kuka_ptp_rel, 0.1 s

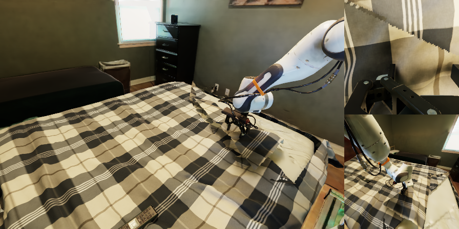R joints -30 35 4 -115 -4 151 66, 546 -259 124, 2 1 -100, 100 0 2, 78. Camera 180 543 713, 65 -56 -52, -63 -78 5

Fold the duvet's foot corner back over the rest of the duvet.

PTP_REL {A1 -0.09, A2 -2.25, A3 0.20, A4 -0.11, A5 0.15, A6 -2.12, A7 -0.06}
GRIP(85.1)
